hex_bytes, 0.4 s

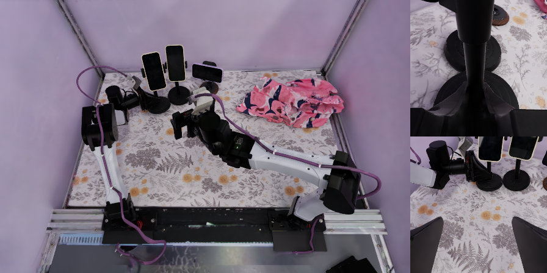R -87 653 456, -56 15 82, 83 16 54, 86. L -253 892 725, 83 10 55, 56 -21 -80, 16. Camera 955, -3 87 50, 100 3 0

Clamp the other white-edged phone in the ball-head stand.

7D880974B80780C80000079D67781476A80B819FFF
